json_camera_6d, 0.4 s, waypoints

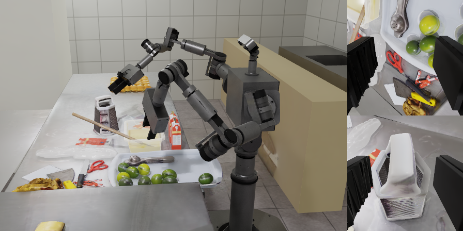R -310 -134 1977, -72 67 -19, -50 -30 81, 54. L -93 55 1451, -23 61 76, 32 79 -53, 51. Camera 774, 0 -94 -34
{"right": {"position": [-0.310, -0.134, 1.977], "rotation": [-0.490, -0.675, -0.552, -0.498, -0.304, 0.812], "gripper": 0.054}, "left": {"position": [-0.093, 0.055, 1.451], "rotation": [0.918, -0.127, 0.377, 0.325, 0.786, -0.527], "gripper": 0.051}}

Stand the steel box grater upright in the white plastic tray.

{"right": {"position": [-0.354, -0.093, 1.963], "rotation": [-0.467, -0.669, -0.578, -0.550, -0.292, 0.783], "gripper": 0.054}, "left": {"position": [-0.093, 0.055, 1.451], "rotation": [0.918, -0.127, 0.376, 0.324, 0.786, -0.527], "gripper": 0.050}}
